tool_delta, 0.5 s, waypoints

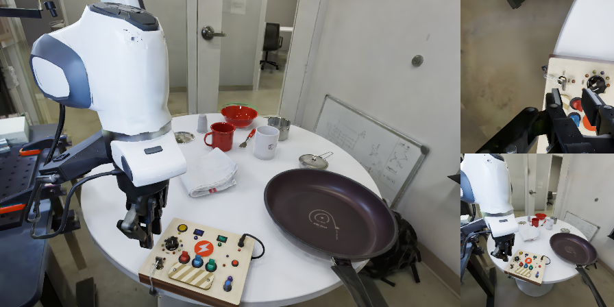R -113 359 314, 0 100 0, 19 0 98, 28. Camera 474, 3 51 86, 100 -7 0

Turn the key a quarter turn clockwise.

R493502563499500505499
